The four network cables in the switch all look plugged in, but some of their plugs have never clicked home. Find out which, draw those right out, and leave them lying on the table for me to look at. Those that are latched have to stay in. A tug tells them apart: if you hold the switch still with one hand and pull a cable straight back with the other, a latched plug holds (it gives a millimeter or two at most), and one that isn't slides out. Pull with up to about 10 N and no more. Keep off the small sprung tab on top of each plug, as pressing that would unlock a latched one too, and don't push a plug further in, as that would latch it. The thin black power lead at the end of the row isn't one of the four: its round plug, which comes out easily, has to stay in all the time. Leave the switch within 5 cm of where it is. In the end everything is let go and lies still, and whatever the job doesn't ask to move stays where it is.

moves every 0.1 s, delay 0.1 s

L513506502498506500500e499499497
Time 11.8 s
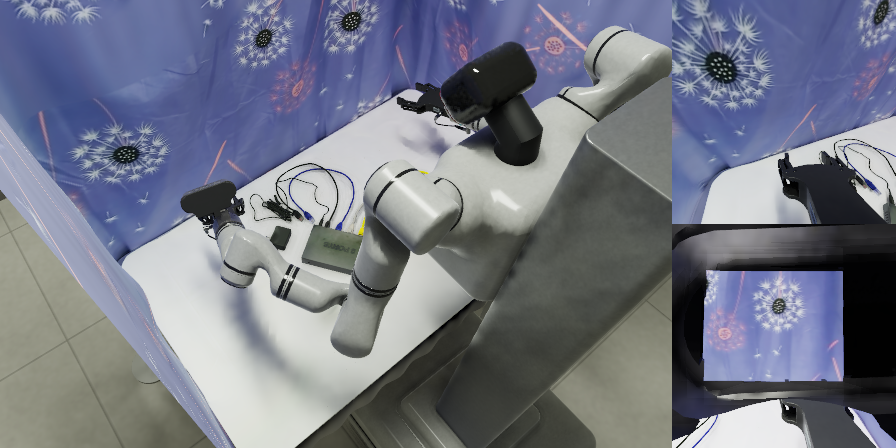C555 R550731512432526569571499570066e638693415 L439732425469558576593503536066e512695342

L546522504492520500500e497497488
L584540498486535499500e495494478
L605547482484542497500e495491472
L600541469486538495500e496491473
L568526471491526496500e498493481
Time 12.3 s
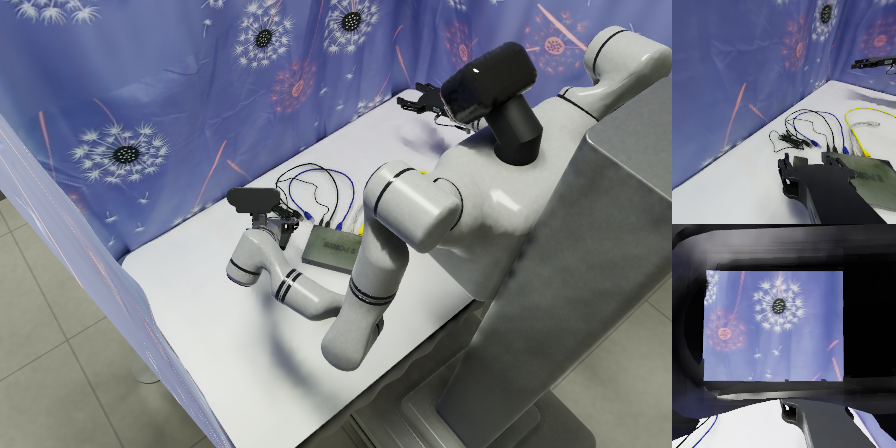C555 R550731512432526569571499570066e638693415 L474747423508571570599504485066e510693335

L527510484496510498500e499497491
L504502495
hold
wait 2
R496498499501499500500e499500502
R484493495503494500500e497502506
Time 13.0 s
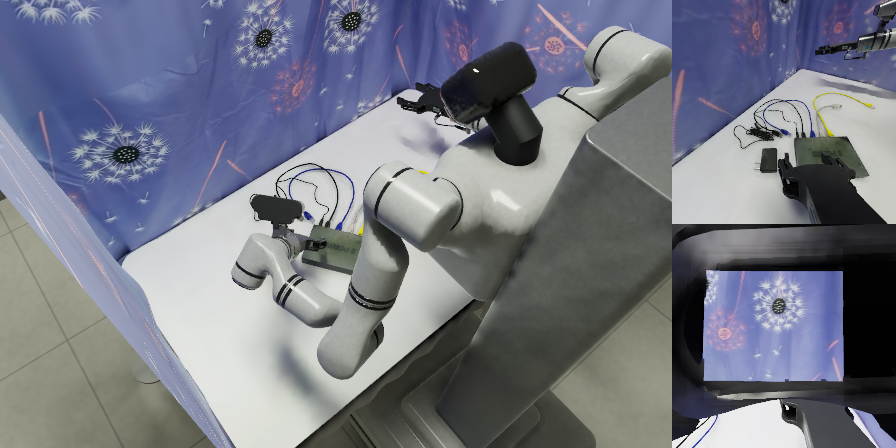C555 R550731512432525569571498571066e637693416 L486752417521575563595500469066e510691331

R466487488506488501500e494503512
R451481481511482499500e490505519
R439478471511477500500e486505524
R432479458514472499500e482505528
R430484445514468497500e478504531
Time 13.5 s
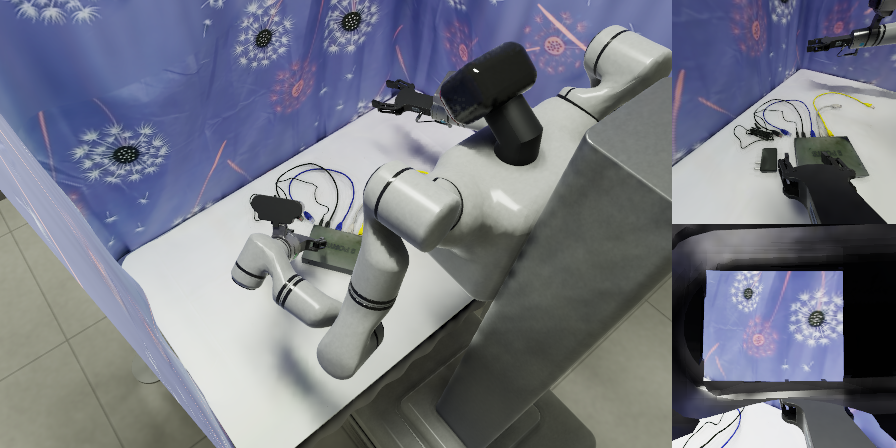C555 R528723503415518550548486587066e633694423 L486752417521575563595500469066e510691331

R433490434514464495500e474502533
R441500426515462492500e470500534
R452511421515462490500e466497534
R467522422515462486500e464494532
R483531429514463483500e461491530
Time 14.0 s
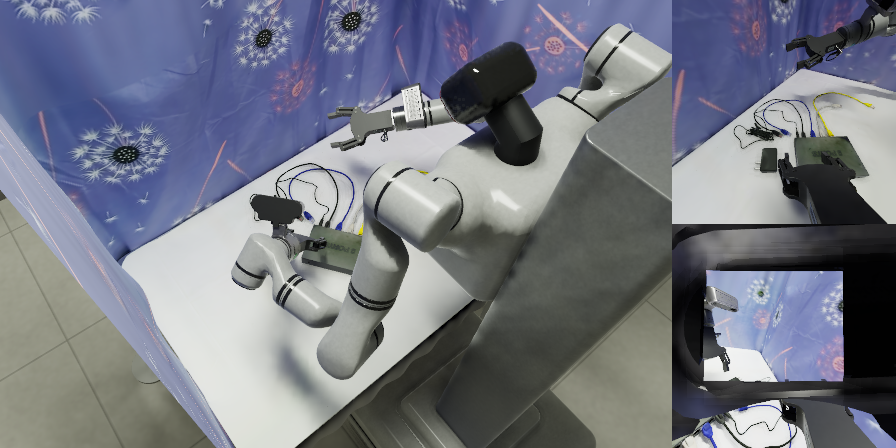C555 R497726464405529488476460589066e618694441 L486752417521575563595500469066e510691331

R498537440515465480500e460488527
R512539453514468478500e460486523
R522537468515472477500e461484519
R528533483515476476500e463483515
R531527495514480477500e465482512
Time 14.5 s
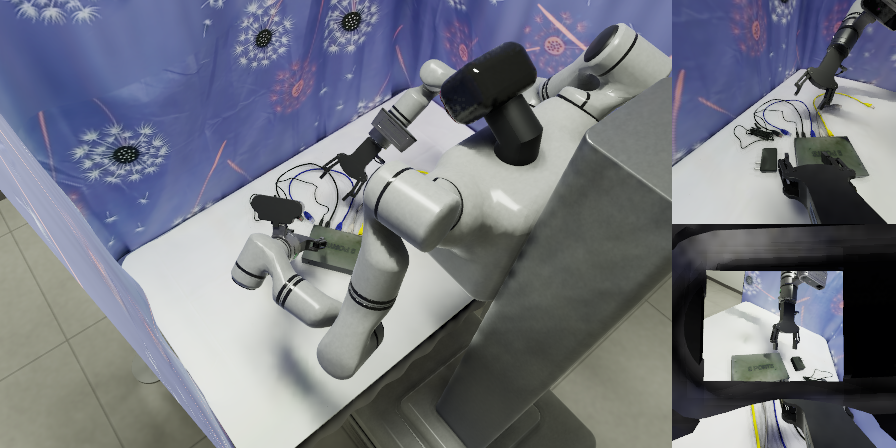C555 R504746443442569457421466551066e600687452 L486752417521575563595500469066e510691331

R531520504513485479500e469483508
R529513509512488481500e474485505
R524507511510491485500e478486503
R517502509508494489500e485490502
R510501505504497493500e491494501
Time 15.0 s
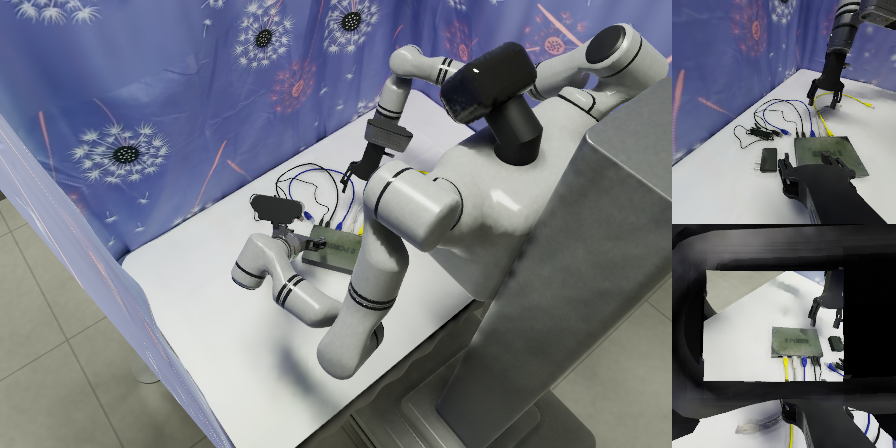C555 R517753446473589462406485531066e588681456 L486752417521575563595500469066e510691331

R504500502502499497500e496497500
hold
hold
hold
hold
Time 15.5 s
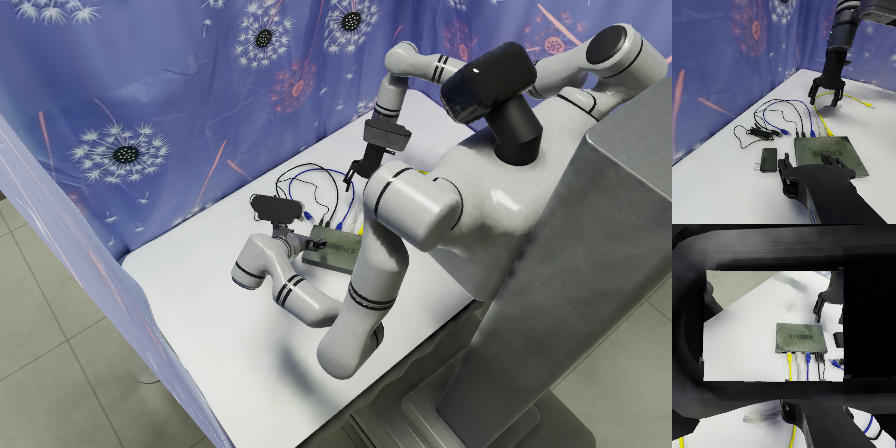C555 R519752447477591465405488529066e586679456 L486752417521575563595500469066e511692331

R501504497500499499460 L512506502498500501460
R501507494501500498460 L524511504495500502460
R500508492502500498463 L531513506493499501460
R500507491502500498482 L528513507493499502475e512501498
R500507492501500498493e499496505 L529513507494499502486e508500496
